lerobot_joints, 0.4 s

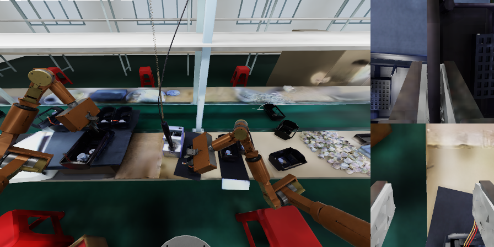R joints 150 -90 -101 -102 51 103 -34, 500 -5 222, 5 67 -74, 100 -1 6, 34. L joints 18 52 -74 -93 -76 124 39, 624 459 299, -8 -21 -97, -100 0 8, 3. Base. Camera 208 -1 741, 73 0 -69, 0 -100 0
{"right_j1.pos": 149.5, "right_j2.pos": -89.8, "right_j3.pos": -101.2, "right_j4.pos": -101.7, "right_j5.pos": 51.1, "right_j6.pos": 102.7, "right_j7.pos": -33.8, "right_grip.pos": 40, "left_j1.pos": 18.3, "left_j2.pos": 52.3, "left_j3.pos": -74.2, "left_j4.pos": -92.8, "left_j5.pos": -76.2, "left_j6.pos": 123.9, "left_j7.pos": 39.0, "left_grip.pos": 4, "forward.pos": 0.0, "left.pos": 0.0, "turn_left.pos": 0.0}

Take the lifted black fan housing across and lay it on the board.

{"right_j1.pos": 143.5, "right_j2.pos": -80.3, "right_j3.pos": -92.8, "right_j4.pos": -102.6, "right_j5.pos": 59.0, "right_j6.pos": 103.4, "right_j7.pos": -42.3, "right_grip.pos": 40, "left_j1.pos": 18.8, "left_j2.pos": 46.0, "left_j3.pos": -77.0, "left_j4.pos": -79.8, "left_j5.pos": -71.5, "left_j6.pos": 122.5, "left_j7.pos": 57.4, "left_grip.pos": 0, "forward.pos": 0.0, "left.pos": 0.0, "turn_left.pos": 0.1}
